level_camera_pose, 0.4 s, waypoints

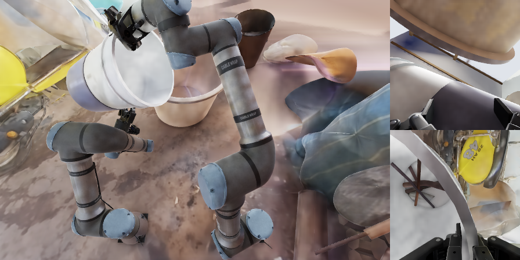R -288 310 608, -79 47 39, -46 -88 13, 9. L -352 668 642, 39 -59 71, -66 36 66, 88. Camera 1058, -2 83 56, 100 2 0
R428577402421547539454412513009 L412667410539441571434536566088

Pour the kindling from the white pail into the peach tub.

R432575414415539536462408508000 L403662425539444573424525560088
